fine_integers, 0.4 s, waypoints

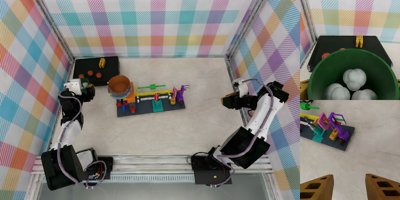R 256 -355 241, 54 54 -64, 51 -82 -26, 36. L 363 363 201, 97 2 -25, 3 -100 5, 75. Camera -163 1 960, 50 1 -87, -1 -100 -1
25616,-35456,24097,-24397,-5488,-9870,3575,36310,36345,20066,24665,855,19076,7542

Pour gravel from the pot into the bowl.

25620,-35451,24104,-24400,-5489,-9866,3568,34753,30945,28568,25491,3346,17981,3518
